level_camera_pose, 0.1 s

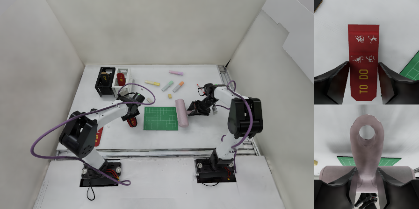R 212 796 427, -34 94 -3, 7 -1 -100, 29. L -171 790 404, -34 83 44, 86 8 51, 49. Camera 852, 0 85 52, 100 0 0
R553699357466594497507499400029 L457697351466583544586508551049

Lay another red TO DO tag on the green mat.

R553699357466594497507500400000 L465695353484583554597503525038
